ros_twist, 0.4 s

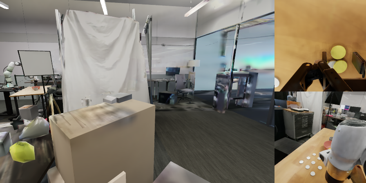R 471 234 23, 1 -1 -100, -51 86 -1, 46. Camera 2899 -3476 615, 7 98 -20, 100 -7 0

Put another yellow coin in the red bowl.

twist: {linear: {x: 0.002, y: -0.001, z: -0.018}, angular: {x: 0.00, y: 0.00, z: 0.00}}
gripper: {position: 0.046}
